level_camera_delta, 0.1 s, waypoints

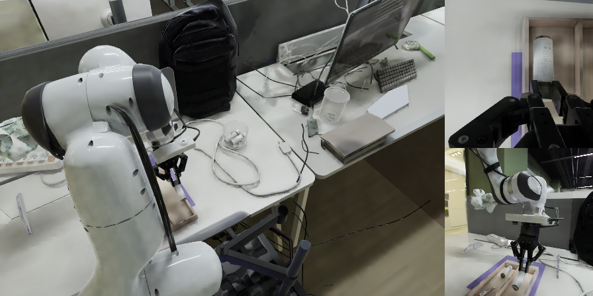R -171 874 622, 19 93 -32, -85 -1 -53, 20. Camera 981, 0 75 67, 100 0 0

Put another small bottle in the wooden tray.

R490518467500496497480
